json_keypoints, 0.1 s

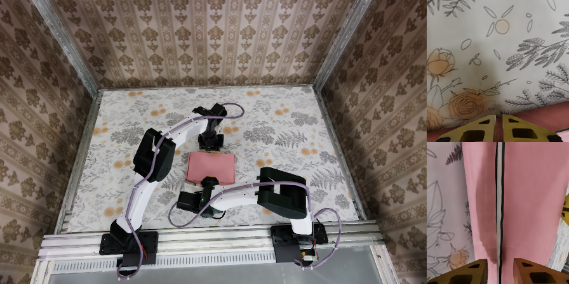R 207 7 38, 75 -10 -65, 65 -7 76, 15. L 358 -16 31, -3 -21 -98, -18 -96 21, 0. Camera -146 25 935, 52 -3 -86, -5 -100 1
{"right": {"points": [117.0, 19.6, 116.2, 195.4, 8.4, 24.3, 218.5, 6.1, 51.2]}, "left": {"points": [361.4, 8.5, 148.1, 356.4, -26.1, 32.8, 360.0, -6.8, 28.7]}}

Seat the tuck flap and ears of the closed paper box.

{"right": {"points": [116.9, 19.4, 116.0, 195.3, 8.1, 24.0, 218.5, 5.8, 51.0]}, "left": {"points": [361.2, 8.6, 147.9, 356.2, -25.9, 32.6, 359.8, -6.7, 28.4]}}
